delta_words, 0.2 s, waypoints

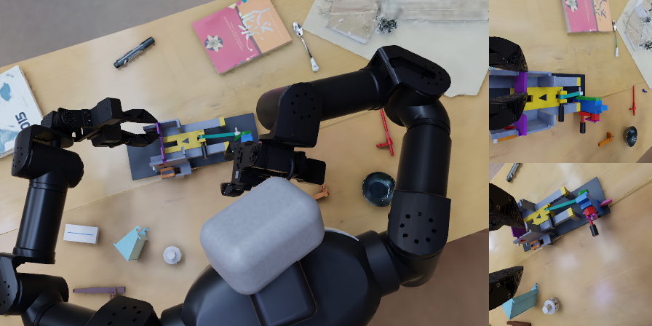R -41 1143 167, -38 92 4, -12 -1 -99, 53. L -220 1263 291, 69 71 14, 20 0 -98, 28. Camera 1403, 0 99 16, 100 0 0

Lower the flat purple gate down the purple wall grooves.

R right 0 tipaway 0 open 1 L down 3 tipaway 0 close 28
